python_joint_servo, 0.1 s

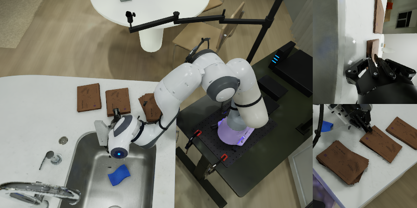R joints -30 29 11 -106 -70 104 -136, 487 -409 27, -37 -79 -50, -21 -45 87, 16. Camera 681 196 1039, -33 -44 -84, -81 59 1
arm.servo_j([-0.526, 0.499, 0.185, -1.858, -1.224, 1.818, -2.375])
arm.gripper.move(0.016)

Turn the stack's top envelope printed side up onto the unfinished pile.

arm.servo_j([-0.498, 0.489, 0.200, -1.850, -1.191, 1.778, -2.379])
arm.gripper.move(0.022)
